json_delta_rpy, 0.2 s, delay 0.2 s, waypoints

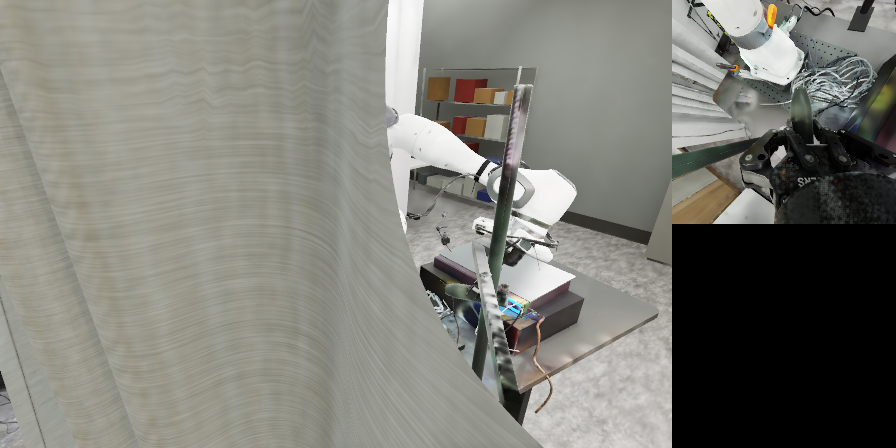R -277 148 208, 41 -23 -88, -81 -54 -24, 40. Camera 404 704 728, -42 -83 -38, -89 45 0

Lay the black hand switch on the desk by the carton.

{"arm": {"position": {"x": -26.6, "y": 45.8, "z": -44.1}, "rotation": {"roll": -10.1, "pitch": 8.5, "yaw": 7.5}, "grip": 0.00}}
